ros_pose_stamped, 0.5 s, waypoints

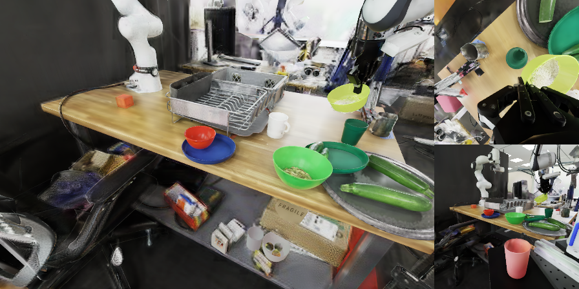R 593 -227 204, 4 -24 -97, 0 97 -24, 4. Camera 191 520 412, 75 -40 -53, -45 -89 3
pose: {position: {x: 0.5934, y: -0.2268, z: 0.2037}, orientation: {x: -0.002, y: 0.992, z: -0.123, w: 0.019}}
gripper: {position: 0.0044}

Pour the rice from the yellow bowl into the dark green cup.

pose: {position: {x: 0.5929, y: -0.2252, z: 0.2058}, orientation: {x: -0.002, y: 0.992, z: -0.121, w: 0.022}}
gripper: {position: 0.0001}
